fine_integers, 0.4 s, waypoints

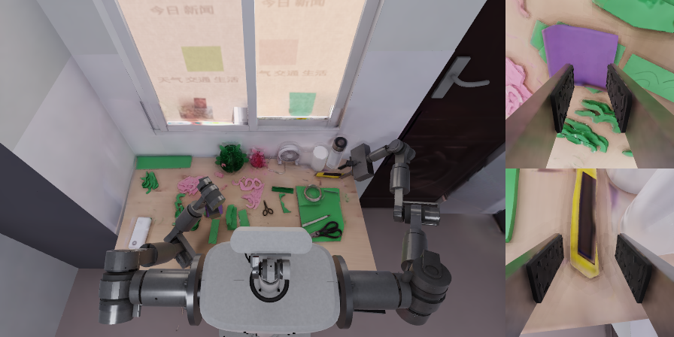R 646 -399 34, 10 53 -84, 100 -5 9, 45. L 431 246 87, 20 7 -98, -92 -34 -22, 28. Camera -137 15 1276, 55 3 -84, 2 -100 -3
64636,-39933,3439,-19604,-19150,-6537,4531,43114,24591,8713,-24286,16925,-1917,2765

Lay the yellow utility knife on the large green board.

64623,-39133,2239,-19688,-19078,-6548,0,43249,25040,8624,-24297,16954,-1963,2736
